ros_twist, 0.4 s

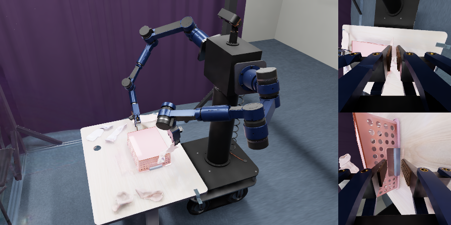R 481 -155 43, 7 82 -57, 0 -57 -82, 29. L 379 234 228, -22 -33 -92, -18 94 -29, 8. Camera 774 1242 1159, -28 -78 -56, -94 34 0

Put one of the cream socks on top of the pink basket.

right_twist: {linear: {x: 0.000, y: 0.000, z: 0.000}, angular: {x: 0.00, y: 0.00, z: 0.00}}
right_gripper: {position: 0.030}
left_twist: {linear: {x: 0.093, y: -0.261, z: -0.008}, angular: {x: -0.11, y: -0.12, z: -0.41}}
left_gripper: {position: 0.000}
